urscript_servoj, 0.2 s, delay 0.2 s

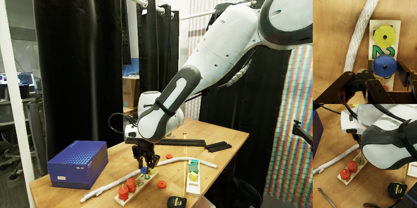R joints 11 21 1 -123 2 152 -90, 589 125 61, 9 2 -100, -98 -18 -10, 36. Camera 125 470 495, 72 -65 -24, -68 -74 -2
servoj([0.1857, 0.3694, 0.0219, -2.1449, 0.0270, 2.6484, -1.5786])
rq_move(149)

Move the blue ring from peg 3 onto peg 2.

servoj([0.1806, 0.3688, 0.0264, -2.1878, 0.0319, 2.7123, -1.5925])
rq_move(182)
